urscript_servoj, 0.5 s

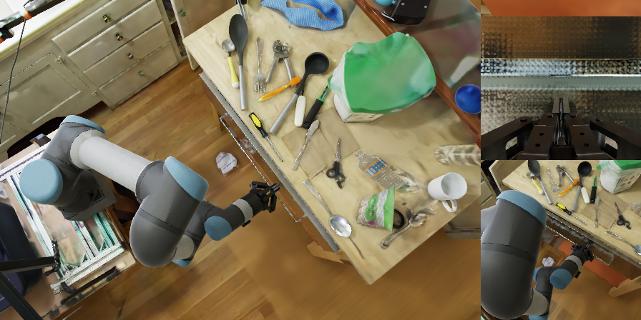R joints -239 -28 113 -213 -39 134, 577 -332 132, 86 7 -50, -8 100 0, 1. Camera 386 -410 1410, 11 18 -98, 85 -53 0
servoj([-4.1746, -0.4805, 1.9739, -3.7133, -0.6861, 2.3436])
rq_move(252)

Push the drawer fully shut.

servoj([-4.0972, -0.4560, 1.8728, -3.7055, -0.7336, 2.4361])
rq_move(255)
